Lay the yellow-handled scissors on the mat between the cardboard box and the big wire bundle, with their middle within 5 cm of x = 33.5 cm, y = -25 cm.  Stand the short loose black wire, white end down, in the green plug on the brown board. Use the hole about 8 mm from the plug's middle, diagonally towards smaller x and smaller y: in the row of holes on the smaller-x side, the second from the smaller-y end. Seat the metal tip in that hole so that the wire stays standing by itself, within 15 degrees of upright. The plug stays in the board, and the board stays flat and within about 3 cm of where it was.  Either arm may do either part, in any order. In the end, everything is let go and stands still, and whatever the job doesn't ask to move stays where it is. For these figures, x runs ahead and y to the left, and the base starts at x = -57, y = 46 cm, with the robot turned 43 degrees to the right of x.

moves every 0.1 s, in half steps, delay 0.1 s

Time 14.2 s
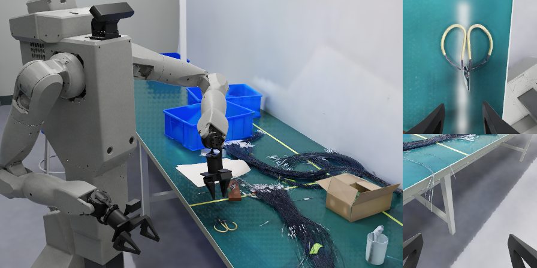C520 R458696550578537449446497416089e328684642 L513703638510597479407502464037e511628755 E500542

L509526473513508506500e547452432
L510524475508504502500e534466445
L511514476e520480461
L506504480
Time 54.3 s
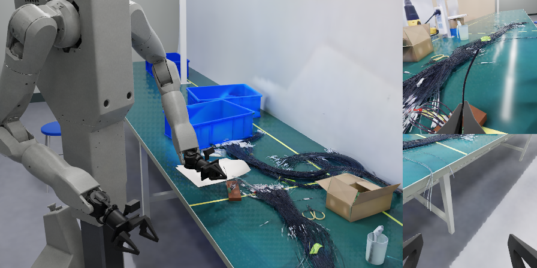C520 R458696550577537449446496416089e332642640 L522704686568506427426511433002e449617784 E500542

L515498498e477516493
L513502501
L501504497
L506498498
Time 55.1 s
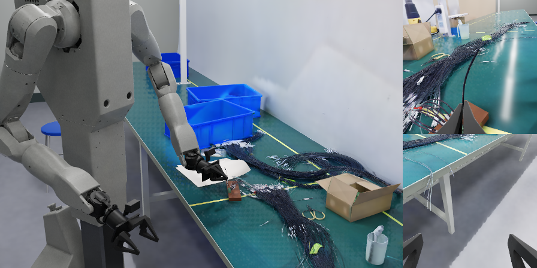C520 R458696550577537449446496416089e332642640 L523705686568506427426510433002e444620783 E500542

L511494498
L510494501
L507496500
L506498498
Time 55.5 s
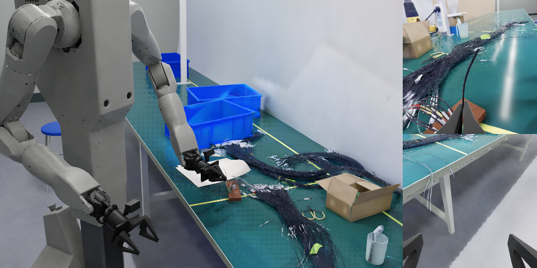C520 R458696550577537449446496416089e332642640 L523705686568506427427510433002e444620783 E500542

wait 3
L502504499
L505506497
L508506497
L510508496e483518487
L506504494e481516488
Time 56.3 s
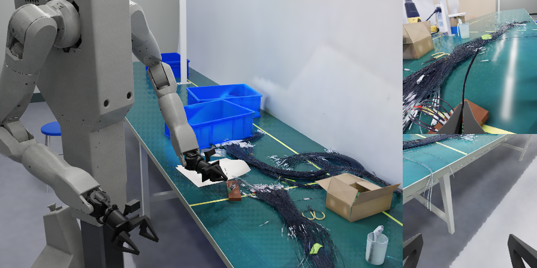C520 R458696550577537449446496416089e332642640 L524705686568506427427511433002e444620783 E500542

L501504497
L485512498
L488510500
L493506500
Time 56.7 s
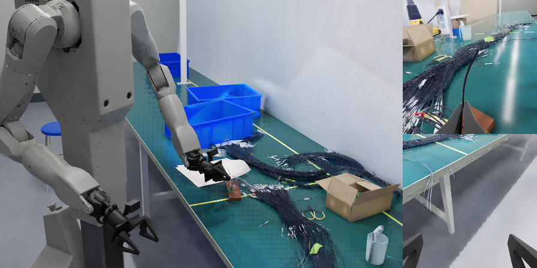C520 R458696550577537449446496416089e332642640 L527705685569505428428511432002e442622781 E500542

L496506500
L496506500
L497504499
L497504499
hold
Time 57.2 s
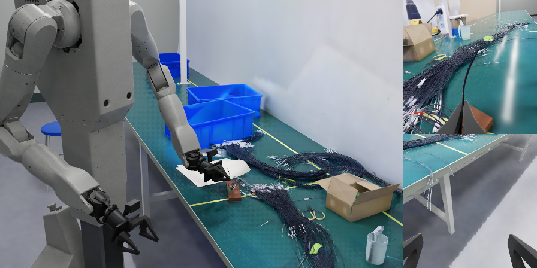C520 R458696550577537449446496416089e332642640 L526705685568505427427511432002e442622781 E500542

hold
L496506500
L493510500
L493508500
L496506500e485510495
Le488508496
hold
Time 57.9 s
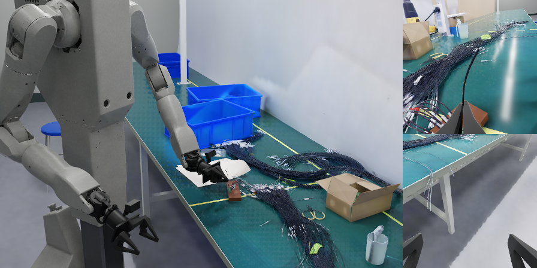C520 R458696550577537449446496416089e332642640 L525706685568505427427511433002e441622781 E500542

hold
hold
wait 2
L506504501
L508506502
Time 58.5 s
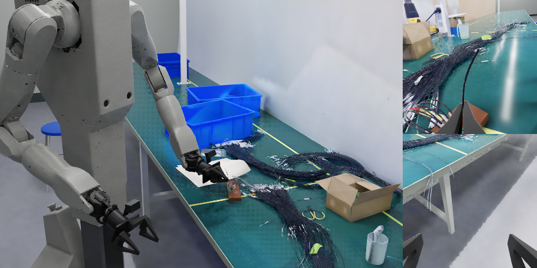C520 R458696550577537449446496416089e332642640 L525706685568505427427511433002e440623780 E500542

L507506503
Le490508495
Le490508495
L498502497
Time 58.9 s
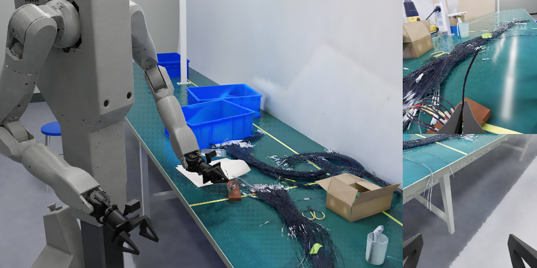C520 R458696550577537449446496416089e332642640 L526707686568505427427511433002e440623780 E500542

L494504499
L496504500
L497504499
hold
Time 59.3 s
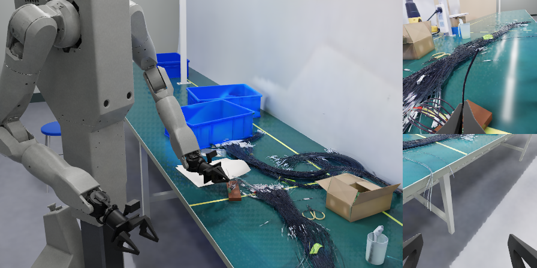C520 R458696550577537449446496416089e332642640 L526707686568505427427511432002e439624780 E500542

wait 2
L499504498
L497506499
L499504498
Le490508495
Le491506496
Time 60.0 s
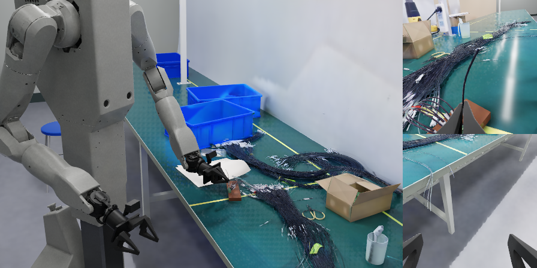C520 R458696550577537449446496416089e332642640 L525707685568505427427511433002e439624779 E500542

hold
hold
hold
hold
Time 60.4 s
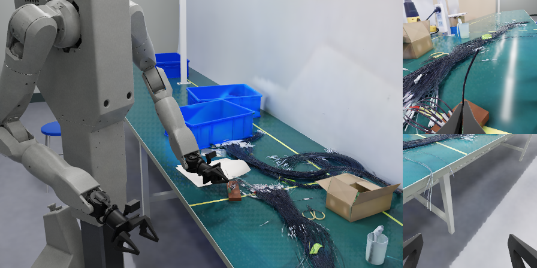C520 R458696550577537449446496416089e332642640 L525707685568505427427511433002e438625779 E500542

hold
L501502502
L502502503
L502502503
Le491506496
Le491506496
L498504501
L495506496
hold
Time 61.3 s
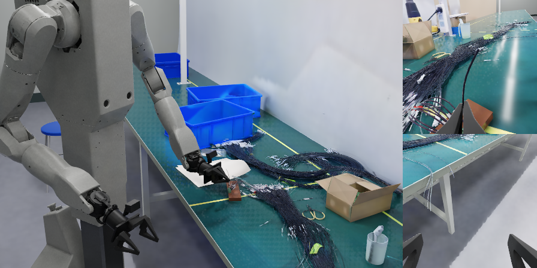C520 R458696550577537449446496416089e332642640 L526707686568505427427511432002e437625779 E500542

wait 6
L503500501
hold
hold
Le491506496
Le491506496
L498504501
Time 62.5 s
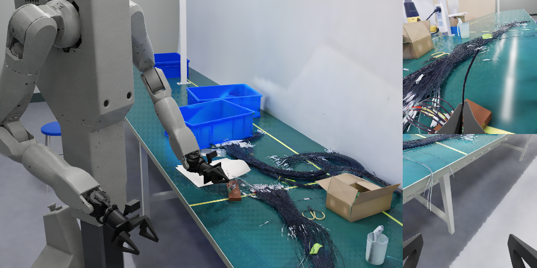C520 R458696550577537449446496416089e332642640 L526707686568505427427511433002e436625778 E500542

L496506500
L498504501
hold
hold
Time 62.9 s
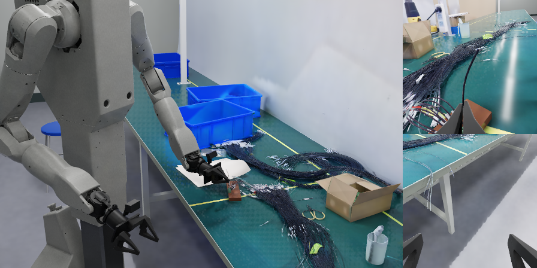C520 R458696550577537449446496416089e332642640 L526707685568505427427511433002e436625778 E500542

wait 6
L500504500
L500506500
L500508500
L502508499e482516486
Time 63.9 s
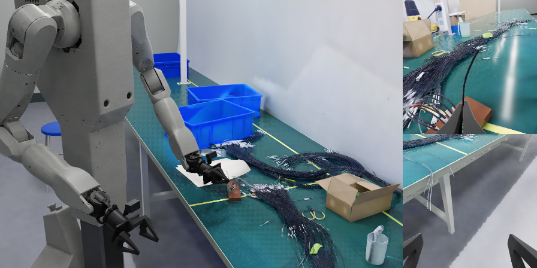C520 R458696550577537449446496416089e332642640 L525708686568506427427511433002e435626778 E500542

L502506499e483514487
L500506500
L492510498
L496506500
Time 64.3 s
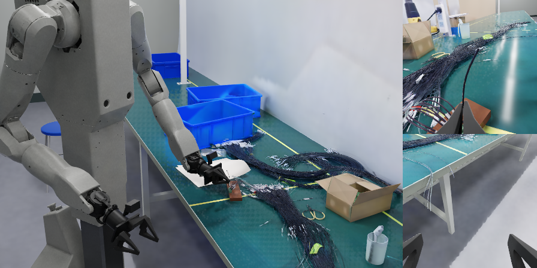C520 R458696550577537449446496416089e332642640 L526708686568504427427511433002e433627776 E500542

L498504501
L497504499
L497504499
L497504499
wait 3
L500506500
L500510500
L500510500
L503514501e482516483
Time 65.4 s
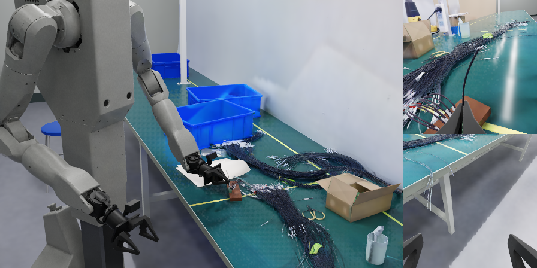C520 R458696550577537449446496416089e332642640 L526709686568504427427511433002e433628776 E500542

L501512502e482514486
L497512499
L496506498
L496504498
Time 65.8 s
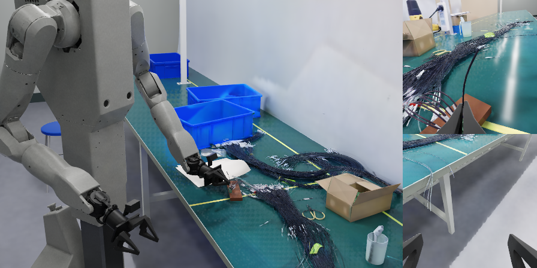C520 R458696550577537449446496416089e332642640 L526710686569504428428510432002e431629774 E500542

L497504499
L497504499
L497504499
L497504499
L497504499
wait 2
L500502500500500500514
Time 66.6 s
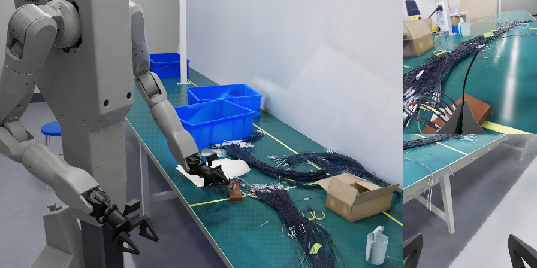C520 R458696550577537449446496416089e332642640 L526710686569504427427511432002e431629774 E500542

hold
hold
L507498503499498498492
L508498502499498498491
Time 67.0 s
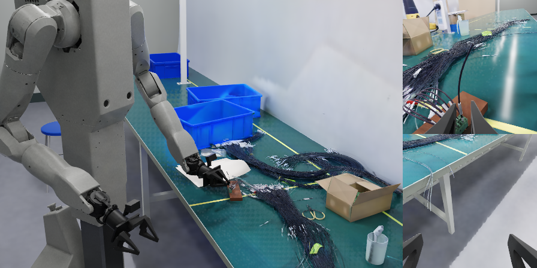C520 R458696550577537449446496416089e332642640 L525711686568505427427511433013e431629774 E500542

L504498500
L504498500
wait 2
L502500499500500500508
L500500500500500500507
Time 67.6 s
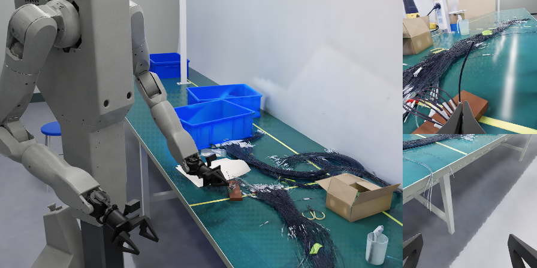C520 R458696550577537449446496416089e332642640 L525711686568506427427511433005e431629774 E500542

hold
hold
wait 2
L500502500500500500509
L500502500500500500509
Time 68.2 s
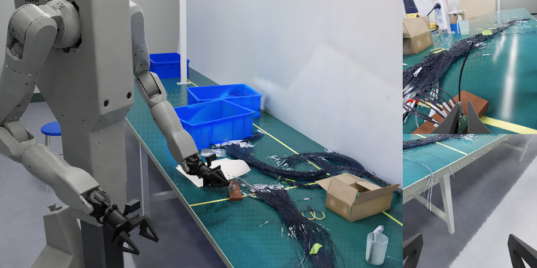C520 R458696550577537449446496416089e332642640 L525711686568506427427511433012e430629774 E500542

L494502506500500500512
L490500511500500500507e476504499
L481498519500500500508e465500505
L472498527498498501505
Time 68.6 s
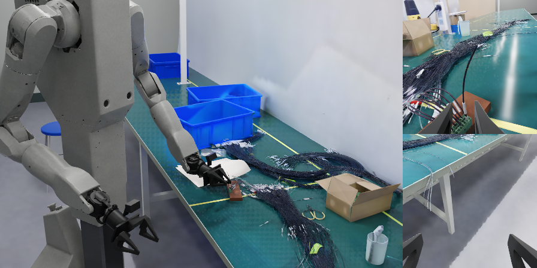C520 R458696550577537449446496416089e332642640 L526710688569505427427512432024e429629775 E500542

L456492523499502503505
L460478530
L464464532e458472538
L476456541e456468539
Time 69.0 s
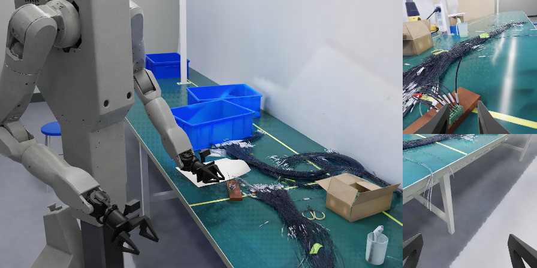C520 R458696550577537449446496416089e332642640 L519706691568505427427510433029e423626779 E500542

L475470528
L467488511
L481498507
L492502503e487500501
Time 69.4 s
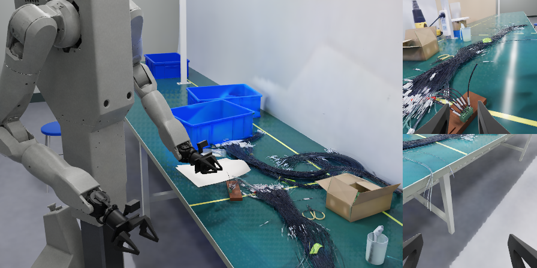C520 R458696550577537449446496416089e332642640 L515700697568505427427510433029e418621784 E500542

Le488506496
hold
L493504497
L493506497
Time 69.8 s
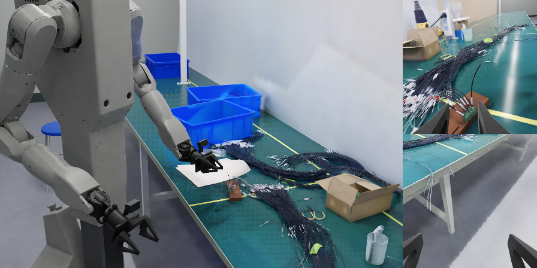C520 R458696550577537449446496416089e332642640 L517699697569504427427511432029e417621784 E500542

L494504499
L497504499
hold
hold
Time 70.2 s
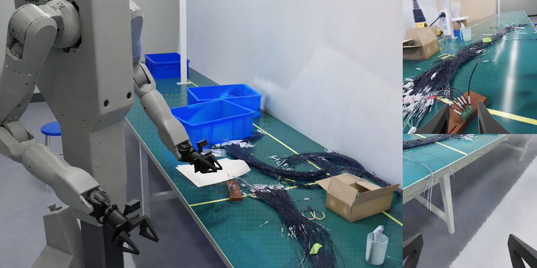C520 R458696550577537449446496416089e332642640 L516699697568505427427511432029e417621784 E500542

hold
hold
hold
hold
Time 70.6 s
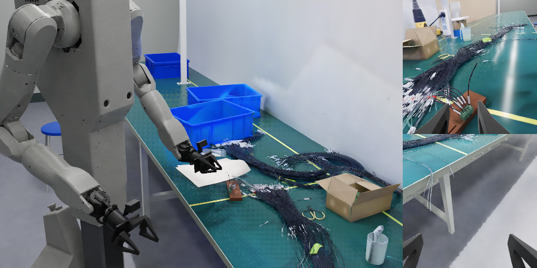C520 R458696550577537449446496416089e332642640 L516699697568505427427511432029e417621784 E500542

hold
hold
hold
hold
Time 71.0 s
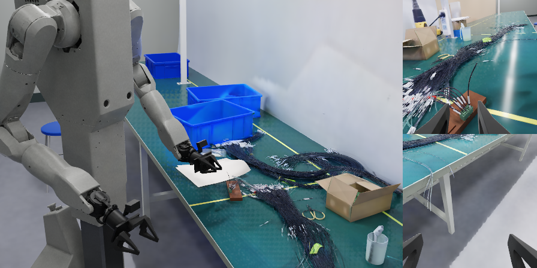C520 R458696550577537449446496416089e332642640 L516699697568505427427511432029e417621784 E500542

hold
hold
hold
hold
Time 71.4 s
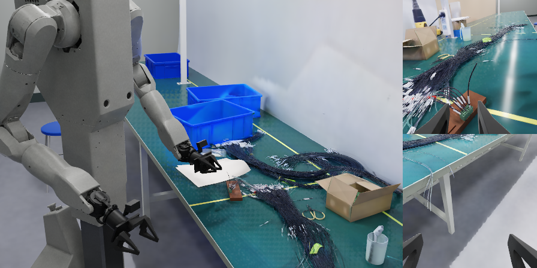C520 R458696550577537449446496416089e332642640 L516699697568505427427511432029e417621784 E500542

done
